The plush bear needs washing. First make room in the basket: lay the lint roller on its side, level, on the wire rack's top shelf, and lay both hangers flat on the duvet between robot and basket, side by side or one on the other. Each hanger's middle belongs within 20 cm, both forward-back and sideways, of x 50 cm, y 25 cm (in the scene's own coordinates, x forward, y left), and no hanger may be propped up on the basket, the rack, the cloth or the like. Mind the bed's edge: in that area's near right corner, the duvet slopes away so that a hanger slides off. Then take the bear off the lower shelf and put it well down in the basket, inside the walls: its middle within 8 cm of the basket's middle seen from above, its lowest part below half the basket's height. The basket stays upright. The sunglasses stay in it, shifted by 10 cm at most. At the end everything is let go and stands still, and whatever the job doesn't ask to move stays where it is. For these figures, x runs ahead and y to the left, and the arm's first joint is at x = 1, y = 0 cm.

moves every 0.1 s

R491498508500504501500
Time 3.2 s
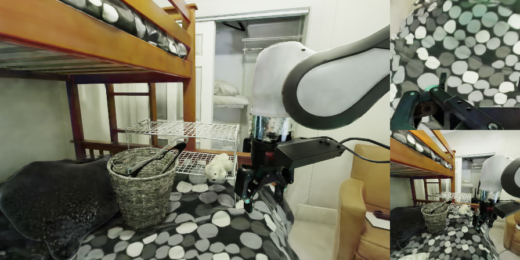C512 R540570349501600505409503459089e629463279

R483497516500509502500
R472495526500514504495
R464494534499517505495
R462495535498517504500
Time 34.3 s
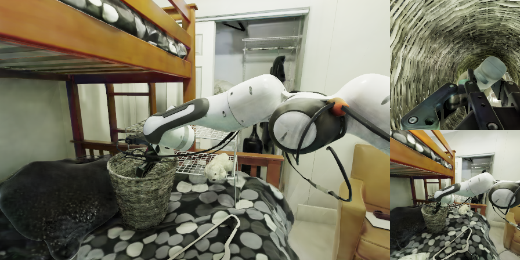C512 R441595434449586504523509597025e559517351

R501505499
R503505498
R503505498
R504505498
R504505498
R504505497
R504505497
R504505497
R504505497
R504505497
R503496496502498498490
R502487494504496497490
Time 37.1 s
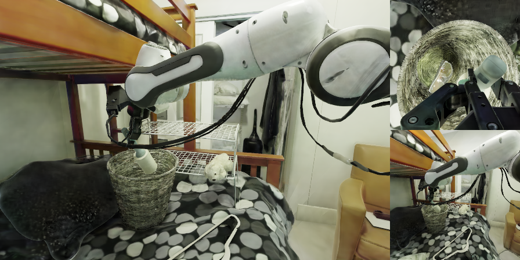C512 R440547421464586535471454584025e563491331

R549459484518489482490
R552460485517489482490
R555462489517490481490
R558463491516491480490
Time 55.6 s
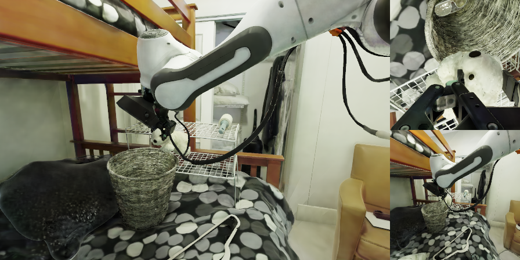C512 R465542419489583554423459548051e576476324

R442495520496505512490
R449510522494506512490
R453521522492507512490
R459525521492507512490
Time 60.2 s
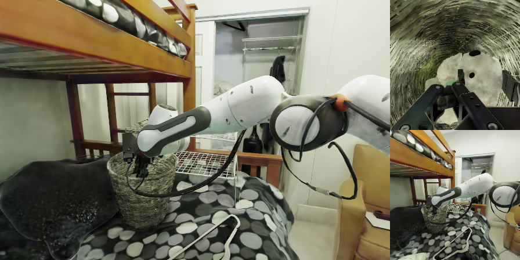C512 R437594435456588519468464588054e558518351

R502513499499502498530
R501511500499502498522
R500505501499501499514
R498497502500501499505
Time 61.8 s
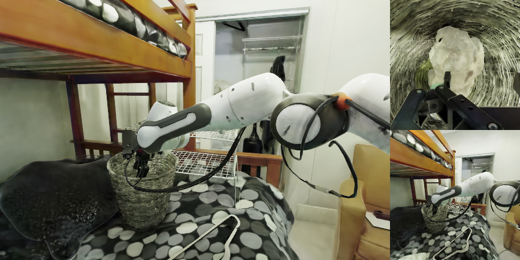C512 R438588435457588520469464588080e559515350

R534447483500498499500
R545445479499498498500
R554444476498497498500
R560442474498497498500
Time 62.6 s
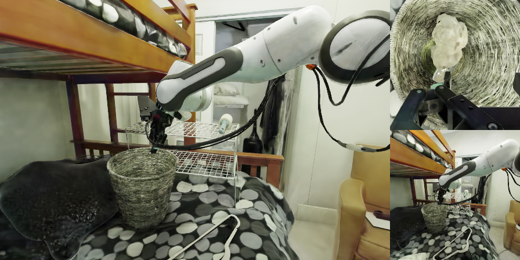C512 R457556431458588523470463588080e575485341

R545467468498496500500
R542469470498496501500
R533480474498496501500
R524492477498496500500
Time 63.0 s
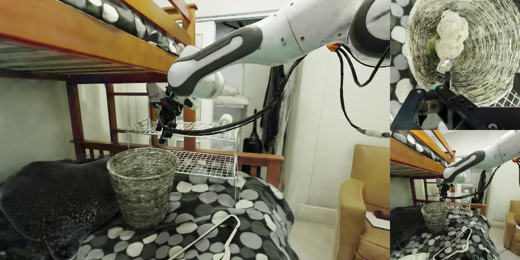C512 R465547428458588523470463588080e582477336

R516501480498496500500
R511505483498496500500
R508505485498496500500
R507503486498496501500
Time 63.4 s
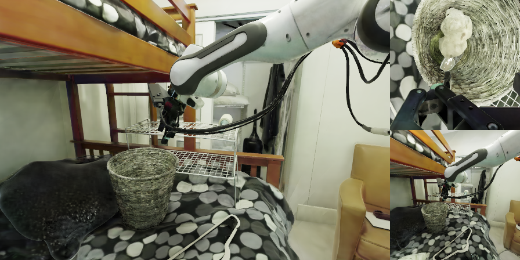C512 R467547426458588522469464588080e584475334

R507501488499496501500
R506501491
R505502495
R502503498
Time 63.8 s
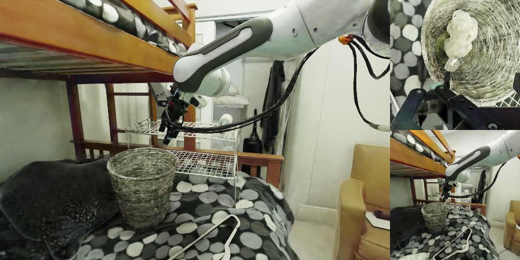C512 R469547423457588519467464587080e586474333

R499503500
R498502502
R497501503
R497500503
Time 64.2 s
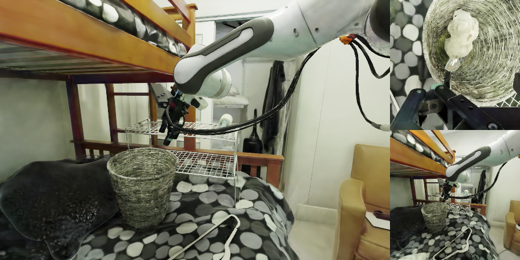C512 R469547423457588520467464587080e586473333

R497500503
R498500502
R498500502
R498500502
R498500502
R498500502
R498500502
R498500502
R498500502
R498500502
R498501502
hold
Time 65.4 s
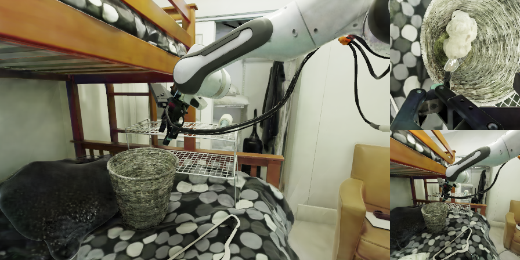C512 R469547423456588520467464587080e586474333

hold
hold
hold
hold
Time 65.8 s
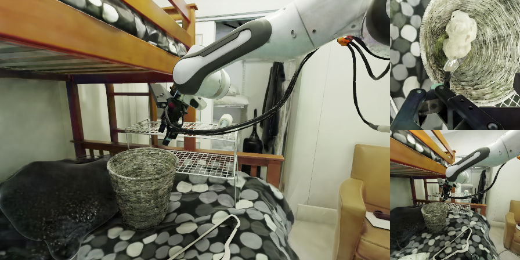C512 R468547424456588520467464587080e586474334

hold
hold
hold
hold
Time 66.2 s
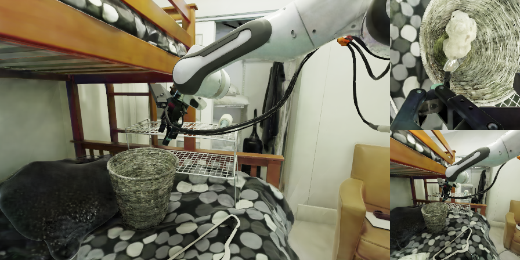C512 R468547424456588520467464587080e586474334

hold
hold
hold
hold
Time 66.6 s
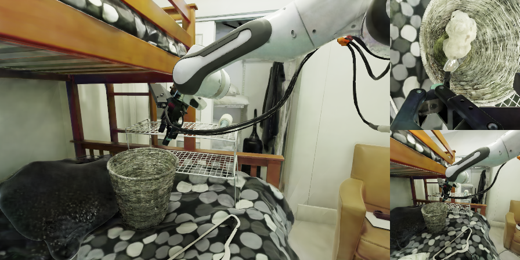C512 R468547424456588520467464587080e586474334

hold
hold
hold
hold
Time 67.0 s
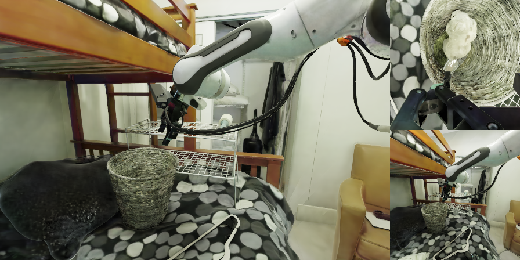C512 R468547424456588520467464587080e586474334

done
